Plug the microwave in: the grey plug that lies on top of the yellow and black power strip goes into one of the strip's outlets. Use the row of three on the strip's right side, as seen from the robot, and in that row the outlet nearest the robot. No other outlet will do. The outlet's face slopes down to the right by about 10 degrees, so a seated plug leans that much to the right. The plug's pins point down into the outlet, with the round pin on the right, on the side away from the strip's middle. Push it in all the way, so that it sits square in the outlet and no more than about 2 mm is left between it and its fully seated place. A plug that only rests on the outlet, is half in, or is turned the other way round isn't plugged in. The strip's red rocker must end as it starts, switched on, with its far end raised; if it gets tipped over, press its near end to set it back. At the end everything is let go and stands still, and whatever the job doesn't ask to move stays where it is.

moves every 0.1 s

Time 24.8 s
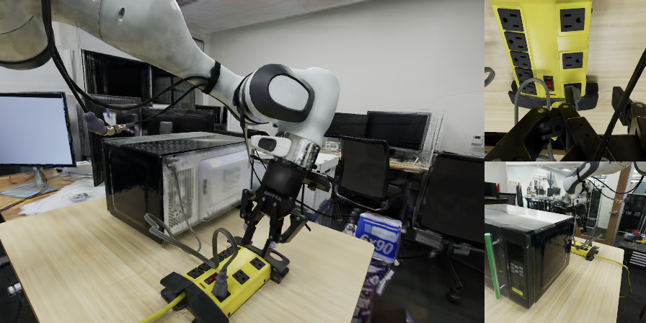C514 R508567344469593481572510432045e419471326

hold
hold
hold
hold
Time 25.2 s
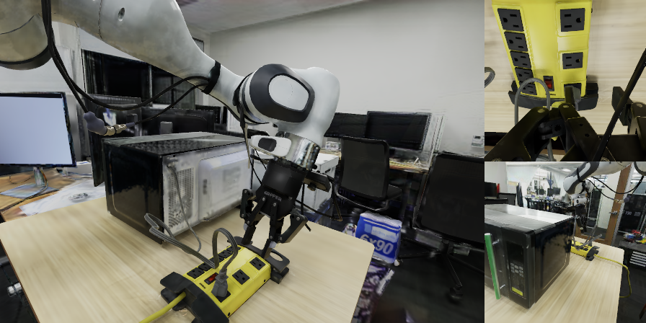C514 R508567344469593481572510432045e419471326

hold
hold
hold
hold
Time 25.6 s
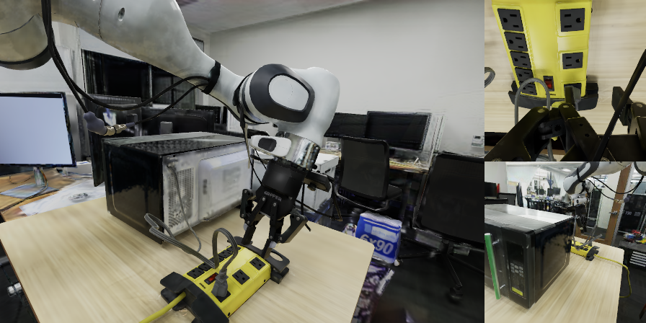C514 R508567344469593481572510432045e419471326

done
